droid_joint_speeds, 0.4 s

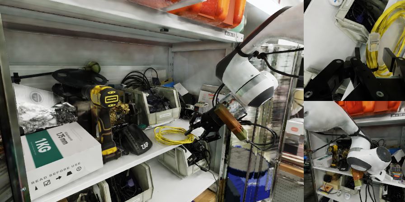R joints 7 14 -16 -121 73 137 -25, 649 17 10, 43 56 -70, 43 56 71, 41. Camera 161 445 290, 87 -45 -21, -46 -89 1

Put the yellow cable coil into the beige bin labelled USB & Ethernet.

[0.00, 0.00, 0.00, 0.00, 0.00, 0.00, 0.00, 0.99]
